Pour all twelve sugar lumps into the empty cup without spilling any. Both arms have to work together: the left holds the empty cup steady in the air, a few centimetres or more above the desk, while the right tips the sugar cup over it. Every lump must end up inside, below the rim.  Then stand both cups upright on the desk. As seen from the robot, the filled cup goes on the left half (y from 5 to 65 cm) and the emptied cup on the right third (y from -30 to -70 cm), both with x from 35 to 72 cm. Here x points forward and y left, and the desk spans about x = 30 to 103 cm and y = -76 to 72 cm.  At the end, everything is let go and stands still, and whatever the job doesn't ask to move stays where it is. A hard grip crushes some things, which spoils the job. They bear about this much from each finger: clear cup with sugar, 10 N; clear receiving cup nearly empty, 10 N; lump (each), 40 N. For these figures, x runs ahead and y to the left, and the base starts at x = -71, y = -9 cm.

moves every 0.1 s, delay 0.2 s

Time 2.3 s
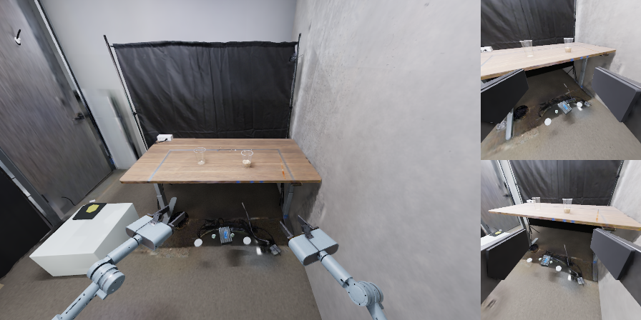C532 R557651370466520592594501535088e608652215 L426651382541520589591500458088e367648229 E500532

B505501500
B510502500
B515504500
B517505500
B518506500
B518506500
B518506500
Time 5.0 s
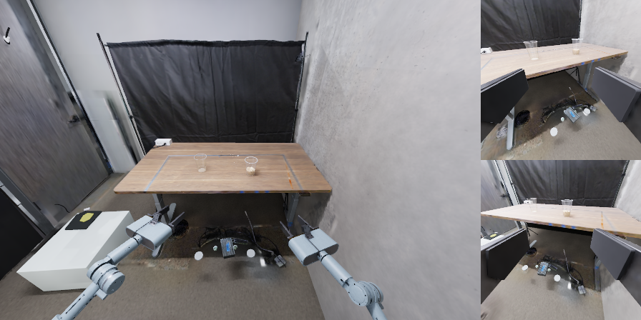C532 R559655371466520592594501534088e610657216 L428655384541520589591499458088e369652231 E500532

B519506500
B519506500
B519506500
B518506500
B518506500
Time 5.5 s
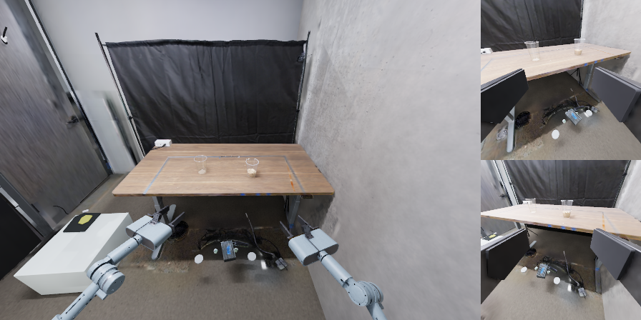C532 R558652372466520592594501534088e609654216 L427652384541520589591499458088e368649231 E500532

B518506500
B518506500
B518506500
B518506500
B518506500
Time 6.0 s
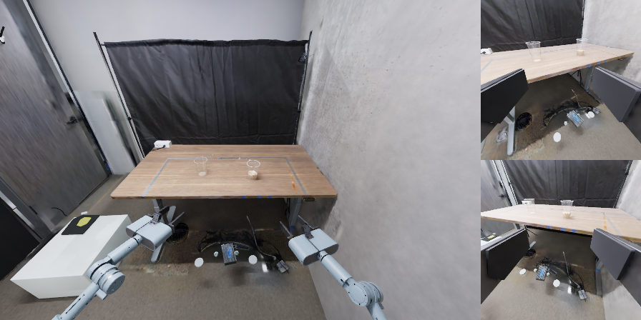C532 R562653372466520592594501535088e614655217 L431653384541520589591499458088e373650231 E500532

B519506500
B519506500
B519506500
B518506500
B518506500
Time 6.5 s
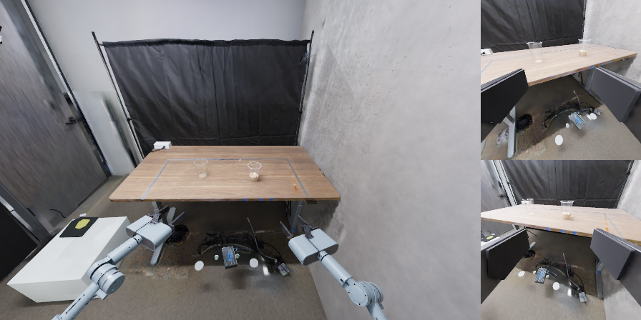C532 R557655371466520592594501535088e608656216 L426655383541520589591499458088e367652230 E500532

B518506500
B518506500
B518506500
B518506500
B518506500
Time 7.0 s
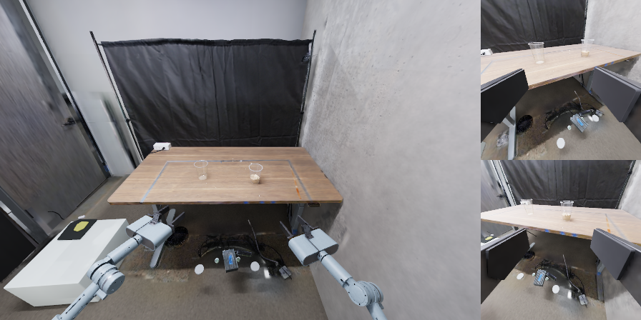C532 R558655371465520592594501535088e610656216 L427655383540520589591499459088e369652229 E500532

B519507500
B519507500
B519506500
B519506500
B518506500
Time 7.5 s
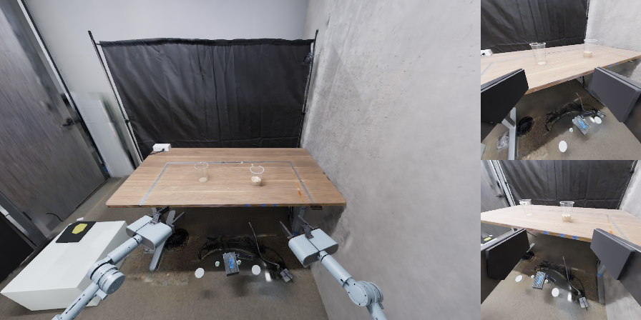C532 R558654371466520592594501535088e610655216 L427653383541520589591499459088e369650229 E500532

B518506500
B518506500
B518506500
B518506500
B518506500
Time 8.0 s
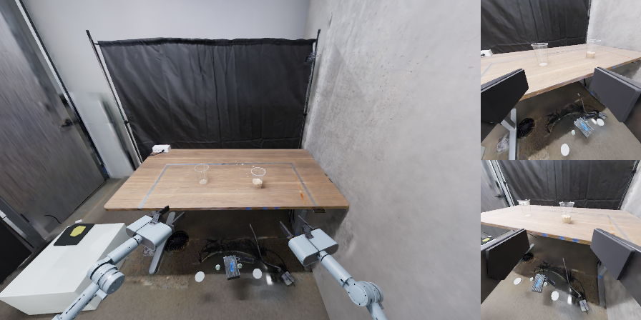C531 R556651377466520592594501534088e607652222 L425651390541520589591499458088e366648236 E500532

B518506500
B519506500
B519506500
B519506500
B518506500
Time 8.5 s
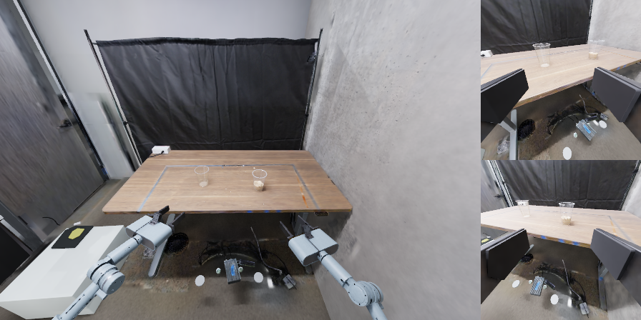C532 R553656368466520592594501535088e604658213 L422656380541520589591499458088e363653227 E500532

B518506500
B518506500
B518506500
B518506500
B518506500
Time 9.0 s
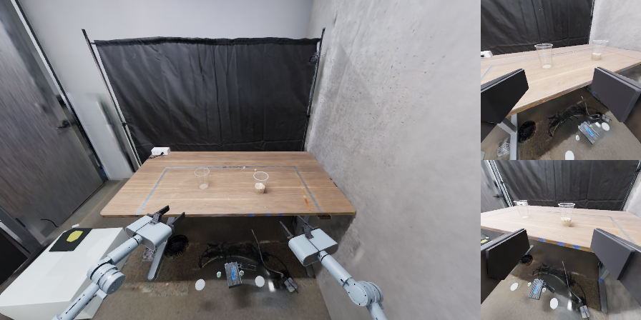C532 R562656375466520592594501535088e614657220 L431656387541520589591499459088e373653233 E500532

B518506500
B519506500
B519506500
B519506500
B518506500
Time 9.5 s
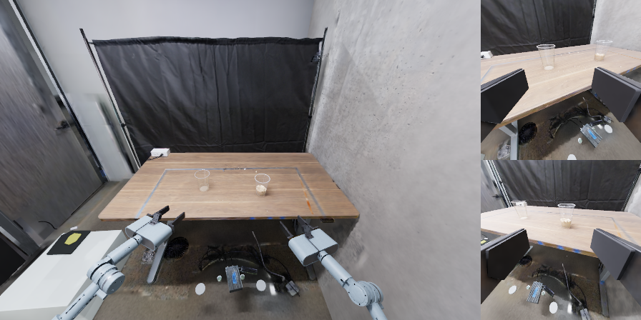C532 R558655374466520592594501535088e609656219 L427655386541520589591499458088e368652232 E500532

B518506500
B518506500
B518506500
B518506500
B518506500
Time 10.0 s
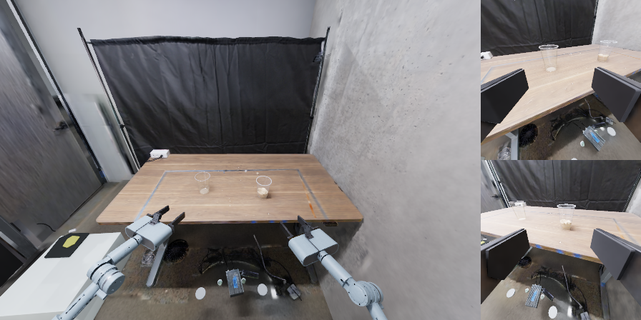C532 R561658368466520592594501534088e612659213 L430658381541520589591499458088e371655228 E500532

B518506500
B519506500
B519506500
B519506500
B519507500
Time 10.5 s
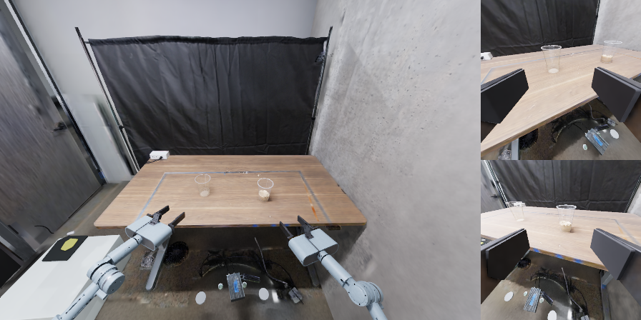C532 R556653373465520592594501535088e609655218 L426653384540520589591499459088e368650230 E500532

B518507500
B518506500
B518506500
B518506500
B518506500
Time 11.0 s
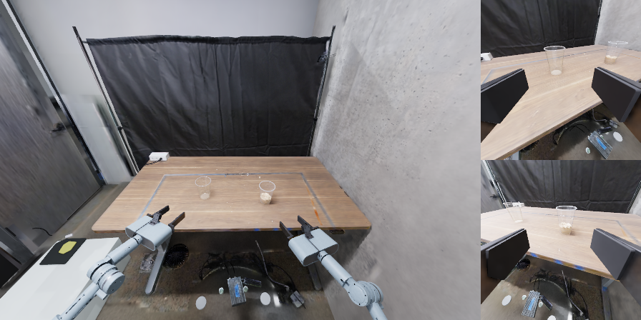C532 R554656374466520592594501535088e605657219 L423655386541520589591499458088e364652232 E500532

B518506500
B518506500
B519506500
B519506500
B519506500
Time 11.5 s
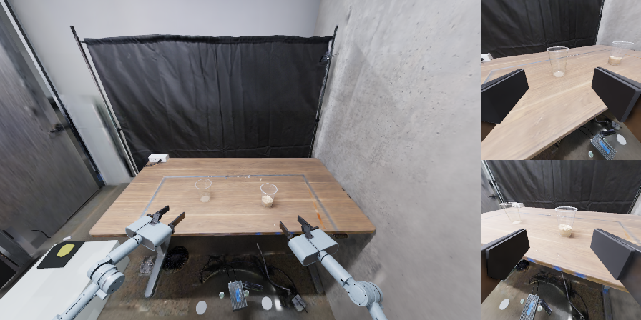C532 R557655370466520592594501534088e608657215 L426655383541520589591499458088e367652230 E500532

B518506500
B518506500
B513505500
B509504500
B504502500
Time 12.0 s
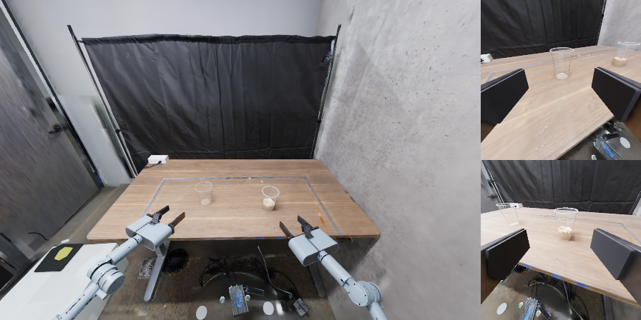C532 R561655377464520591593501536088e615657223 L430655387539520590592499460088e374652232 E500532

hold
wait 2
R499503507e501501508
R495512527e498504526
R491519548500499501500e495505546
R490520558e494503556
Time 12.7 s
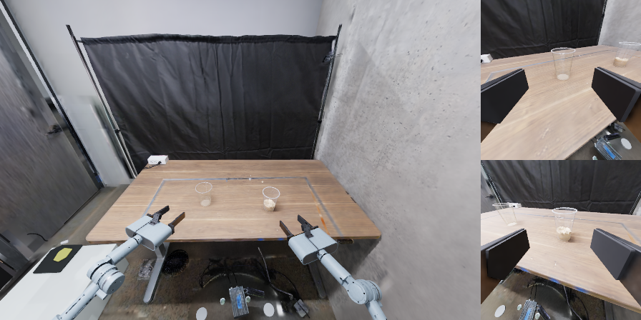C532 R562657380465520591593501536088e615657226 L430655387539520590592499460088e374652232 E500532

R492515554e494500552
R495508536500501499500e496498535
R498502514e498499514
R499499503
hold
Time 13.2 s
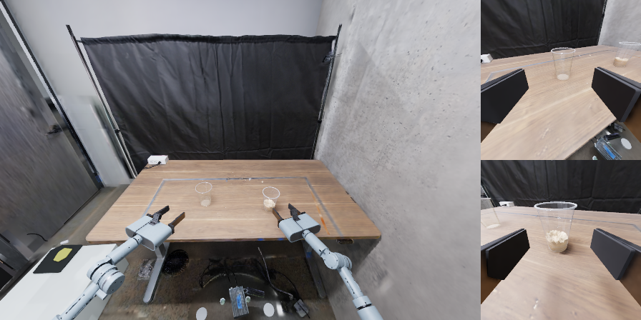C532 R558664404465520591593501536088e612658248 L430655386539520590592499460088e374652232 E500532

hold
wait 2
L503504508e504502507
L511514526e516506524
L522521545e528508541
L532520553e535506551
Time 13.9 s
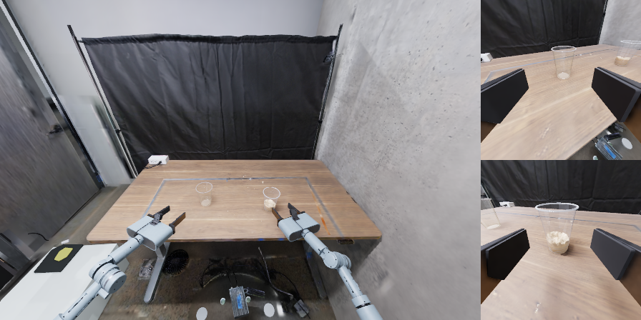C532 R558664404465520592593501535088e612658249 L431658389539521590592500460088e376653235 E500532

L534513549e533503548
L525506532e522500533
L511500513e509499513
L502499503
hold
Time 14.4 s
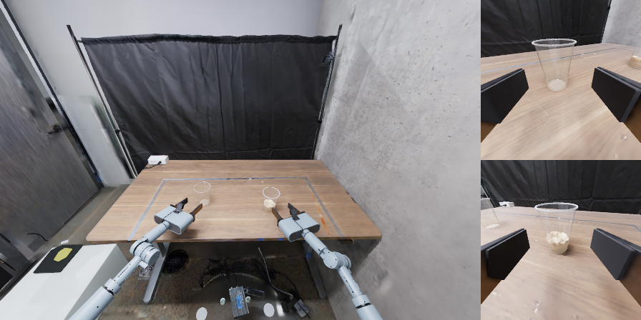C532 R558664404465520592594501535088e612658249 L444666411540520590592499460088e389655255 E500532

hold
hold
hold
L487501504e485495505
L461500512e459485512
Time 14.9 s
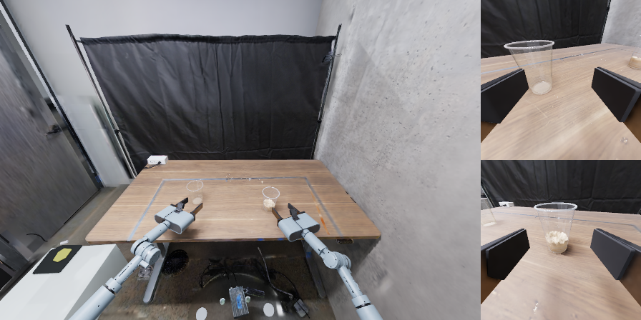C532 R558664404465520592594501535088e612658249 L444665411539520590592499460088e388654256 E500532

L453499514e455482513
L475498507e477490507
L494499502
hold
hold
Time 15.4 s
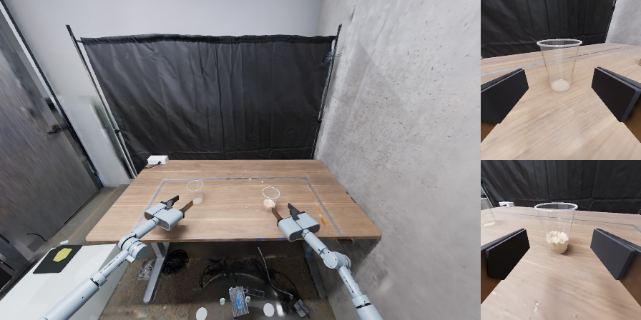C532 R558664404465520592594501535088e612658249 L430666415539520590592499460088e375649259 E500532

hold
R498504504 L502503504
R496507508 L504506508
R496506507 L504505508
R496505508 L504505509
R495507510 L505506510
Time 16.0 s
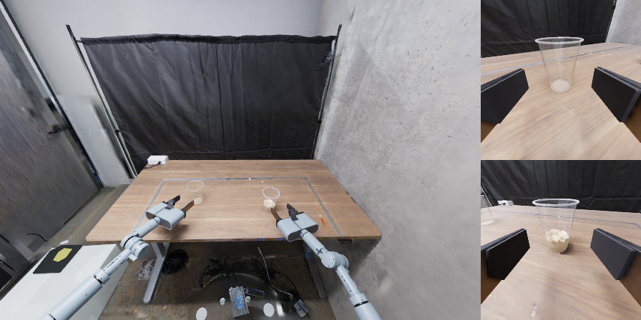C532 R557667406465521591594501535088e612658251 L431667417539520590592499460088e376649261 E500532

R495506508 L504504508
R495506508 L504504508
R495506510 L504506510
R496505508 L504504508
R496505508 L504504509
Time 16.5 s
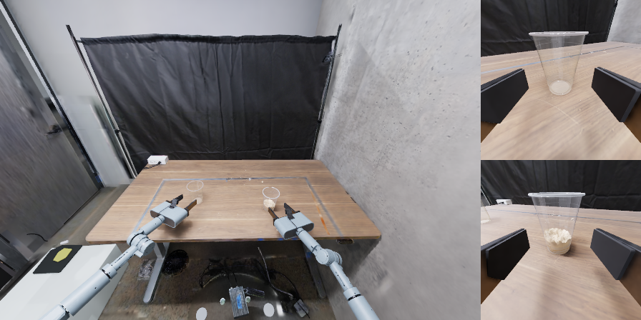C532 R554670411465521591594501535088e612657256 L433670421539520590592499460088e379649266 E500532

R495506510 L505505511
R496505509 L504504509
R496504509 L504503508
R495505510 L504504510
R496505509 L504504509
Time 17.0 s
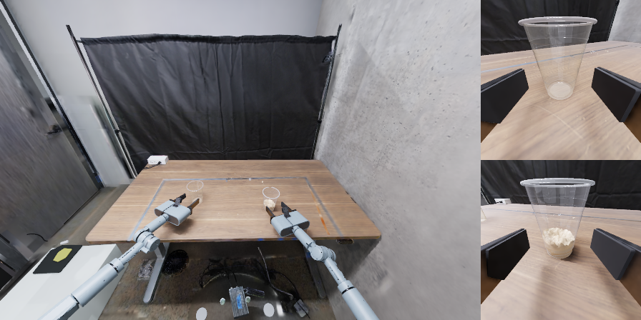C532 R552673415465521591594501535088e612656261 L436673426539520590592499460088e381648271 E500532

R496504508 L504503508
R497503508 L504503508
R497503507 L504503508
R497503506 L503502506
R497503506 L502502506
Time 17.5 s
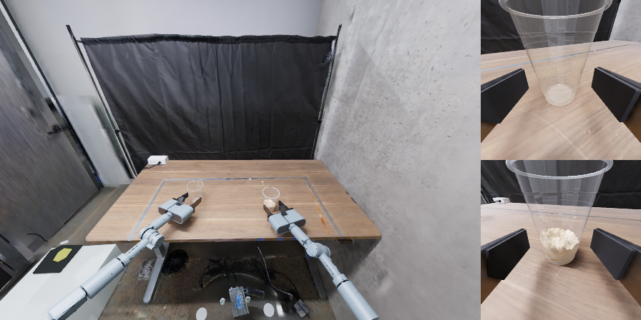C532 R549675420465521591593501536088e612654267 L438675431539520590592499460088e384646275 E500532

R498502506 L503502506
R498502505 L503501505
R498502505 L502501504
R498501504 L502501504
R499501504 L502502504
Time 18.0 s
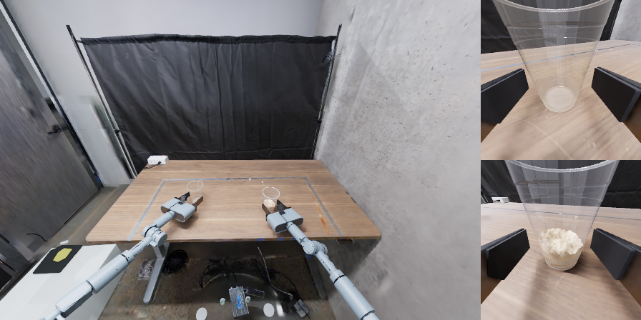C532 R548677423465520591593501536088e612653271 L439676434539520590592499460088e385645279 E500532

R499501503e505497506 L501501503
R499500503 L501500503
R500500503 L501500503
R499501503 L502501503
R499501503 L502501503
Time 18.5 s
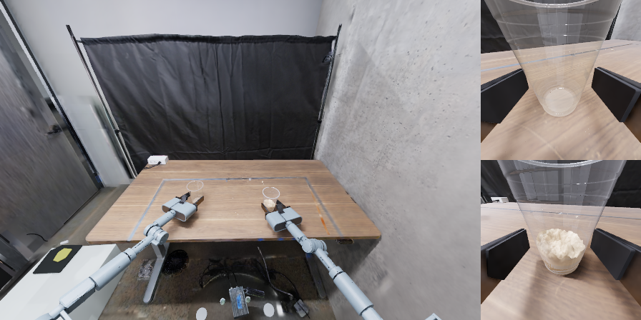C532 R547677424465521591593501536088e613652274 L440677435539520590592499460088e386644281 E500532

R499501503 L502501503
R499501503 L501501503
R499501503 L501500503
R498501503 L502500503
R499501503 L502501503
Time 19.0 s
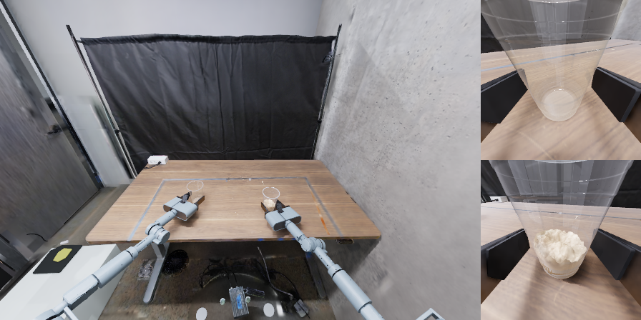C532 R547678426465521591593501536088e613651276 L440677437540520590592499460088e387644282 E500532

R499501503 L502501504
R499500502 L501500503
hold
hold
hold
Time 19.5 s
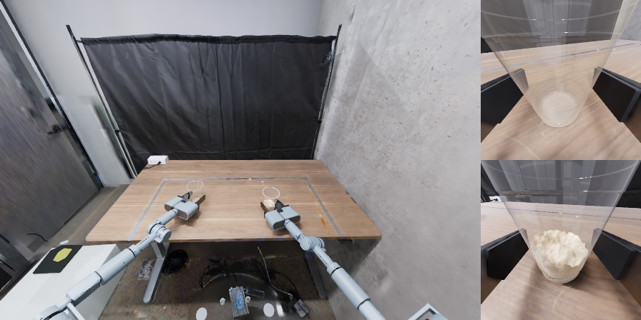C532 R546678427465521591593501536088e613650278 L441678438540520590592499460088e388643284 E500532

hold
R500500500500500500495 L500500500500500500495
R500500500500500500495 L500500500500500501495
R500500500500500500495 L500500500500500500495
R500500500500500500495 L500500500500500500495
R501500500500500500495 L500501499500500500495
R500500500500500500495 L500500500500500500495
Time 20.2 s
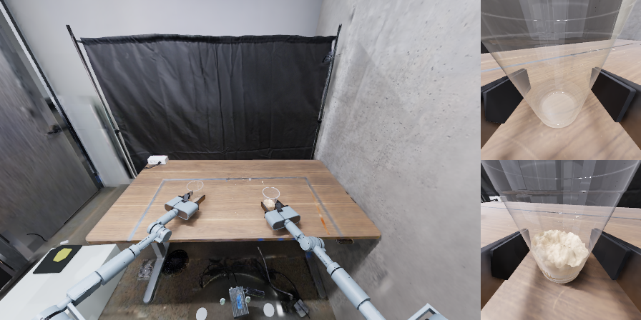C532 R546678427465521591593501536082e613650278 L441678438540520590591500460081e388643284 E500532

R500500500500500500495 L500500500500500500495
R500500500500500500495 L500499500500500500495
R500500500500500500495
hold
hold
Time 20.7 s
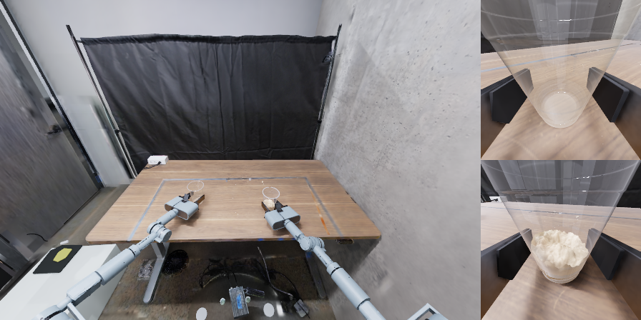C532 R546678427465521591593501536074e613650278 L441678438540520590591499460074e388643284 E500532

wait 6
R500497500 L500497500
R500493500 L500493500
R500489500 L500489500
R500486500 L500486500
R500488500 L500488500
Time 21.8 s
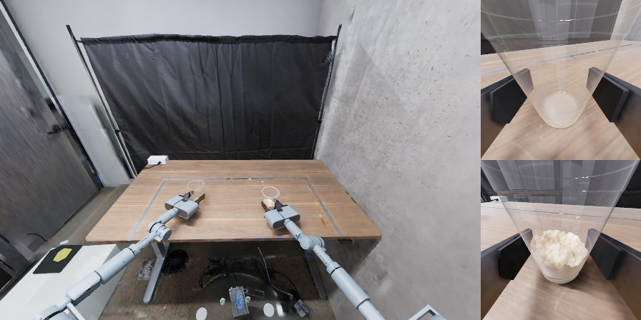C532 R546677427465521591593501536073e612651277 L442675439540520589591500459074e388643284 E500532

R500489500 L500489500
R500487500 L500487500
R500489500 L500489500
R500489500 L500489500
R500487500 L500487500
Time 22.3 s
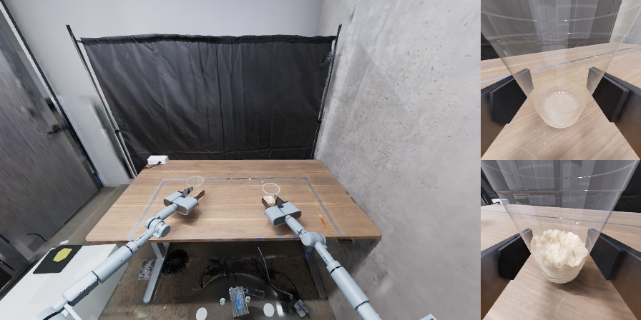C532 R546670427465521591593501536073e609652275 L442669439540520589591500459074e387643283 E500532

R500491500 L500492500
R500497500 L500498500
hold
hold
hold
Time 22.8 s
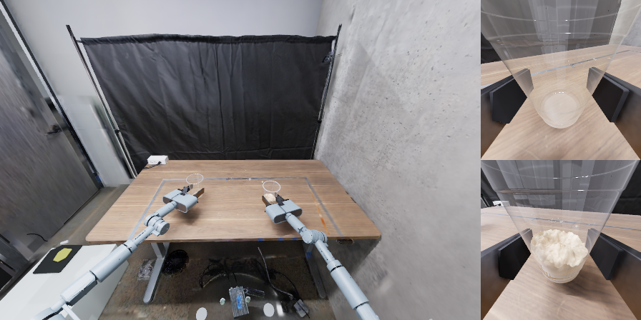C532 R546667427465521591593501536073e607652274 L442665439540520589591500459074e387643283 E500532

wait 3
L508502498499501501500e501500501
L528507492496503504500e509501502
L550510484494506508500e518503502
L565508477494506511500e526505503
L567502474495504513500e530505503
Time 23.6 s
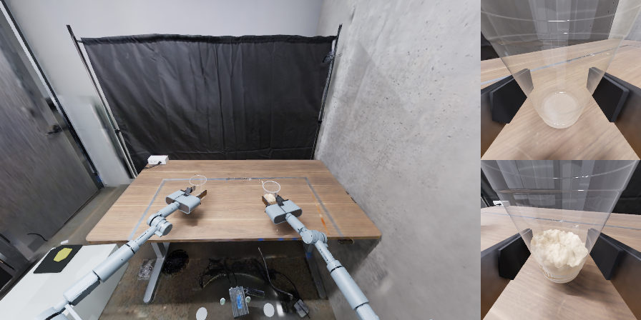C532 R546667427465521591593501536073e607652274 L449668436541527587590502457074e390644284 E500532

L560493475496501513500e533504503
L549484478498498511500e532503502
L538477482501497509500e529502501
L526477487502496506500e523501501
L515484493502497503500e514500501
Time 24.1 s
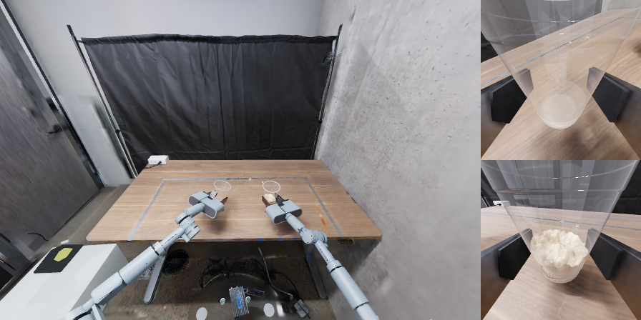C532 R546667427465521591593501536073e607652274 L479665424534543584587519455074e404645285 E500532

L506494497e505500500
hold
hold
hold
hold
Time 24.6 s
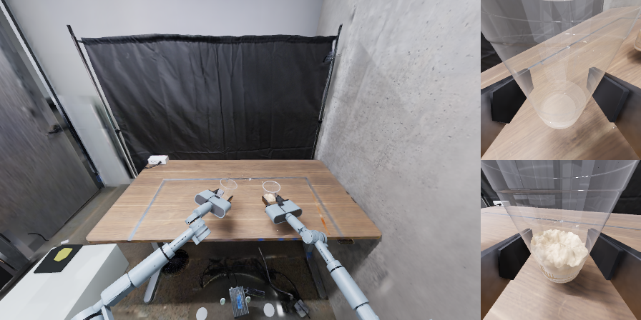C532 R546667427465521591593501536073e607652274 L484660422529542586588524458074e410646285 E500532

R499499500501499499500e502499501
R494497501502499497500e499499503
R489495503502499493500e492499505
R484491505504498489500e487498506
R481488506505498487500e484497507
R479487507506498486500e482497508
R479484508507498484500e480496509
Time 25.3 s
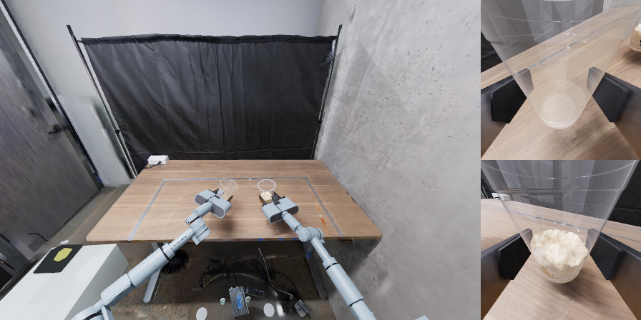C532 R540665428465521591592487538073e603652276 L484660422529542586588524458074e410646285 E500532

R479482508506499483500e478495509
R481480509507500483500e478494509
R482479509507500483500e478494508
R485479508507500484500e479494507
R487478507507501486500e481494506
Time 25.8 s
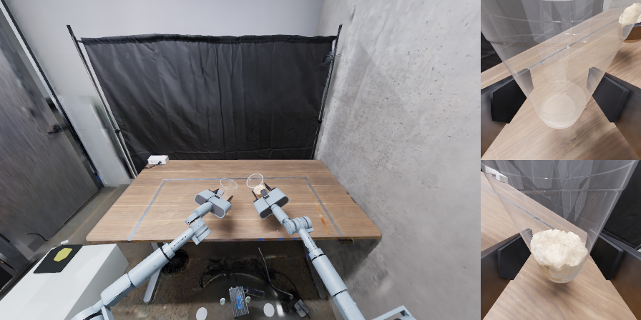C532 R530656433471520594581454535073e592649280 L484660422529542586588524458074e410646285 E500532

R489481506505501487500e483494506
R491482505504501489500e486495505
R494486504504501492500e490496504
R496492502503500496500e494498502
R497497501e498499501
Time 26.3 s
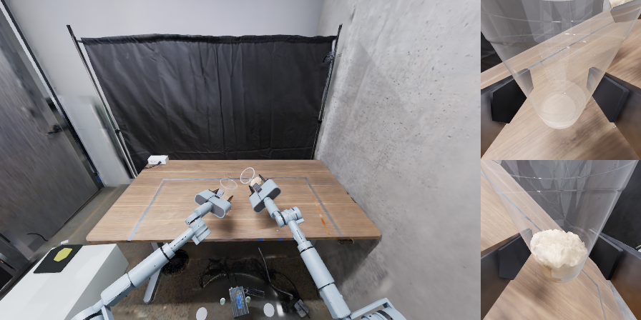C532 R526646436478516596568432527073e583646283 L484660422529542586588524458074e410646285 E500532

hold
hold
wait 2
R497498499501500495500
R495495498503500491500
R492491498504500489500
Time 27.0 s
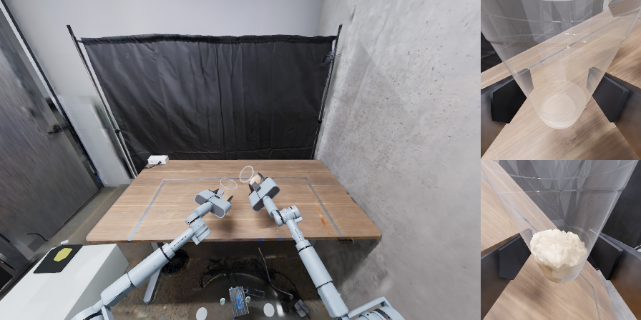C532 R525644437479515597566429526073e581646283 L484660422529542586588524458074e410646285 E500532

R490490498505500487500
R493492498503500491500
R493492498503500492500e501499503
R492490499505499488500e501498504
R493492499504499490500
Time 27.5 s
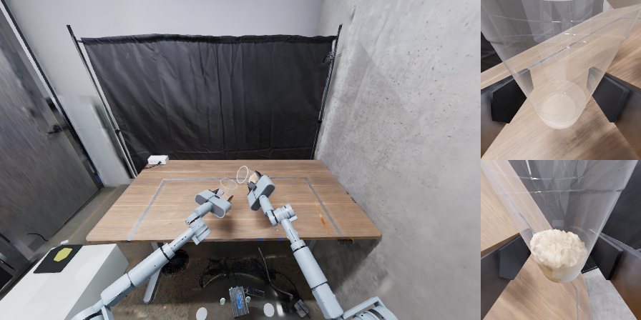C532 R522640436482512598551416520073e578645283 L484660422529542586588524458074e410646285 E500532

R493492498503500490500
R492489498505500487500
R493491499504500491500
R493493498503500490500e505498506
R492490497505500486500e508498508
